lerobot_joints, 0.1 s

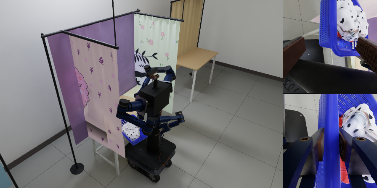R joints -17 85 -91 107 33 -102, 44 122 94, -44 59 -68, 18 80 57, 17. L joints -6 -117 57 128 -113 -21, -168 178 127, 74 34 -58, 65 -13 75, 75. Camera -1039 1511 1625, 51 -66 -55, -79 -61 0
{"right_j1.pos": -17.1, "right_j2.pos": 84.7, "right_j3.pos": -91.2, "right_j4.pos": 106.7, "right_j5.pos": 33.0, "right_j6.pos": -101.8, "right_grip.pos": 23, "left_j1.pos": -5.9, "left_j2.pos": -117.3, "left_j3.pos": 56.6, "left_j4.pos": 127.9, "left_j5.pos": -113.2, "left_j6.pos": -20.9, "left_grip.pos": 100}

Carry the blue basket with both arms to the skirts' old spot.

{"right_j1.pos": -17.1, "right_j2.pos": 84.7, "right_j3.pos": -91.2, "right_j4.pos": 106.7, "right_j5.pos": 33.0, "right_j6.pos": -101.8, "right_grip.pos": 0, "left_j1.pos": -5.9, "left_j2.pos": -117.7, "left_j3.pos": 56.4, "left_j4.pos": 128.0, "left_j5.pos": -113.5, "left_j6.pos": -21.1, "left_grip.pos": 100}
